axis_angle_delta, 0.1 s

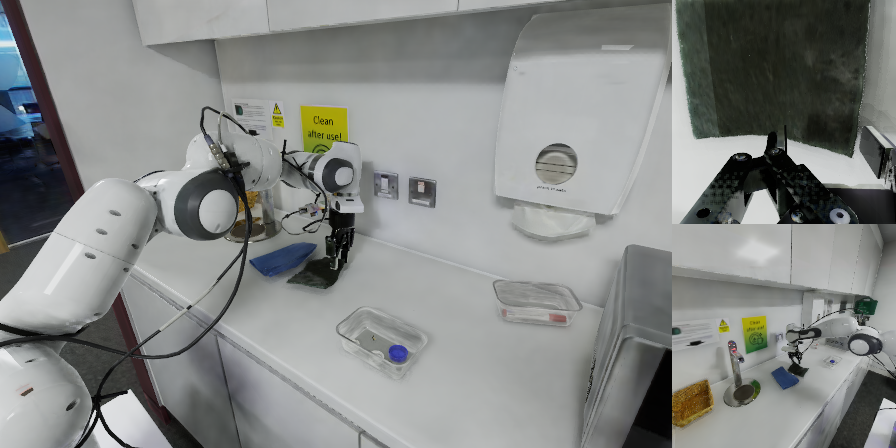R 707 83 31, -19 -5 -98, 95 24 -20, 60. Camera 48 -543 578, 65 63 -42, 68 -73 -4

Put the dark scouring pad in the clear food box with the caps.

position: -0.2 0.0 -0.9; rotation: 0.13 -0.99 -0.01 1.4; gripper: 2.0
